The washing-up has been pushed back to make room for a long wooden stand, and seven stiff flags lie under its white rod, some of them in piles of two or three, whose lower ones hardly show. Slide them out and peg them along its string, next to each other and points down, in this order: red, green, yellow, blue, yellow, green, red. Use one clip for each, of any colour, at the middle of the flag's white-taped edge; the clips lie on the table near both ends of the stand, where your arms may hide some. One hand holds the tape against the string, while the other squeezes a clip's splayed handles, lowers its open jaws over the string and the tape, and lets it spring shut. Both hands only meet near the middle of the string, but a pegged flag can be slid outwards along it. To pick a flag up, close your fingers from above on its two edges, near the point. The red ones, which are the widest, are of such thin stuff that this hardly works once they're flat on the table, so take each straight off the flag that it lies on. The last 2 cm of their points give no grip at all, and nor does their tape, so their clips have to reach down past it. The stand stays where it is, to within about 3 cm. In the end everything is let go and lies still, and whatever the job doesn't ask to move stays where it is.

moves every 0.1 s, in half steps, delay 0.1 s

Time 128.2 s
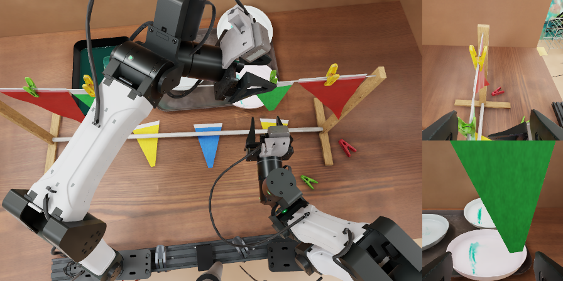C571 R533667321500506600600499500058 L526615320593537505507495400053

R555514474489534547500 L452538481480462518500
R557512478490536553500 L453550487478458520500
R558512482494538558500 L451554489478458520500
R560504486500540560500 L449554484478458518500
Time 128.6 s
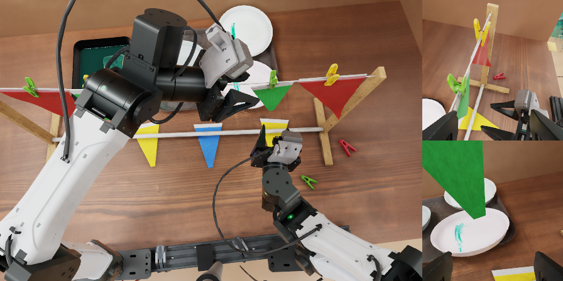C571 R540672317513519597598513484058 L517619314587546517525487404053

R566506489499542562500 L445556484480456518500
R571510492499544562500 L445562484480456518500
R573510494501546564500 L445564488480456518500
R573514496499546566500 L443568492480456518500
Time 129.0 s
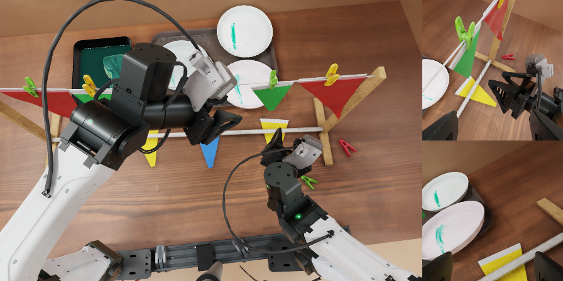C571 R551677314527531591586534463058 L508628308579556527545480413053

R569518495499546568500 L440572494480456518500
R565518497499546568500 L440576494480456518500
R559520496497546568500 L440576494480456518500
R555520496497546568500 L438578493480456520500
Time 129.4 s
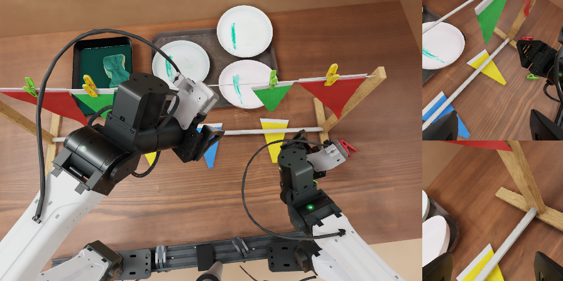C571 R565682312540547579561551439058 L499638304567565536563476426053

R551520495495544568500 L436578495480456520500
R547524495493544566500 L436580497482456520500
R543524497491542563500 L436580497482456518500
R539522496491542563500 L436580497482456518500
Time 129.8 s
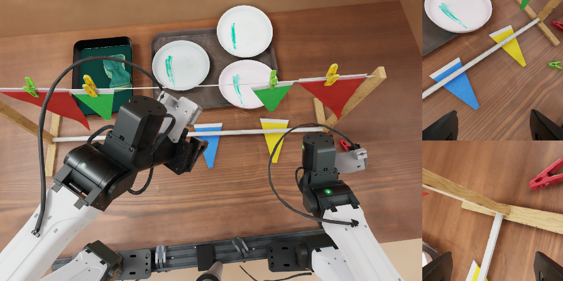C571 R576685310543565563524559423058 L490650301554574541578475442053

R538520498491542561500 L436578499482456518500
R536520500491542561500 L436578499482454520500
R534520502489542561500 L434578499482454520500
R534520504489544561500 L432578501482454520500
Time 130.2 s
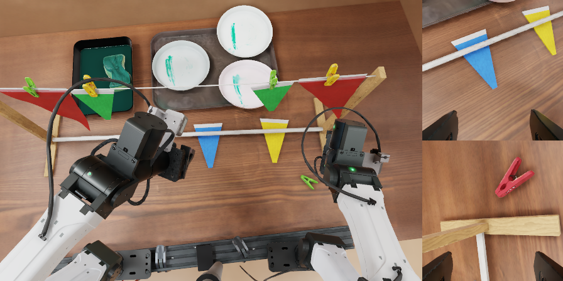C571 R585689309535581547486554417058 L482663299539582542589477461053

R533520508491544561500 L432576501482456520500
R535520508492544559500 L431574503482456520500
R533522508490542559500 L429576504482454520500
R533524510490542559500 L429580504480454522500
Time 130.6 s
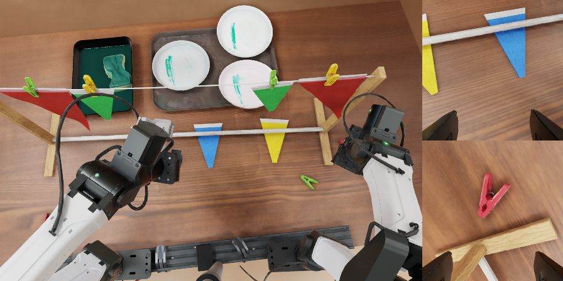C571 R593692309519593532451537421058 L473673297525588540596481482053

R533524512490542557500 L431582507479456524500
R531522511490542555500 L432580511479456524500
R525518511493536546500 L434572513482458522500
R521514510496532540500 L438568515482460520500
